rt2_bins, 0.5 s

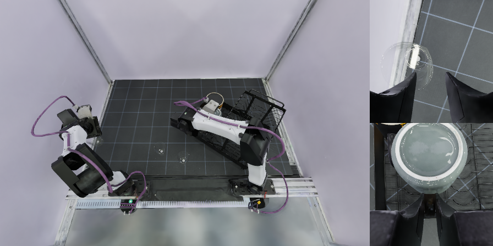R 286 -87 158, 62 -55 -56, -64 -76 3, 13. L 268 502 111, 56 20 -80, 26 -96 -6, 40. Camera -111 15 856, 50 1 -87, -1 -100 -2

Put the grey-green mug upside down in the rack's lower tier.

0 132 111 86 125 126 128 255 132 129 108 127 127 128 140
